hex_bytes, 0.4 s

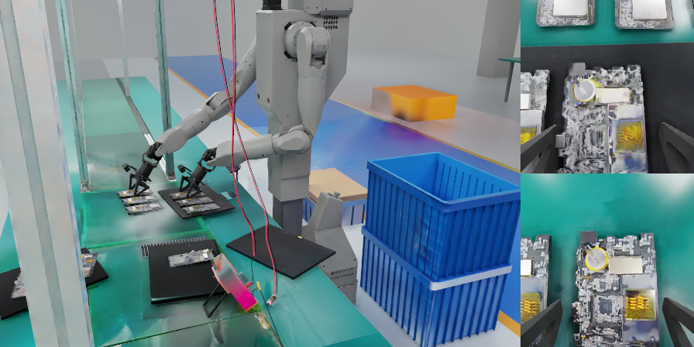R -604 855 2097, -50 83 -26, -46 0 89, 89. L -356 856 2071, -59 75 -31, -46 0 89, 89. Base. Camera 895, 0 34 94, 100 0 0

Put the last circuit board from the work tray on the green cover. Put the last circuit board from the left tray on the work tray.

A2677952F829838819014A3C76F5C97F280C80400A800800800
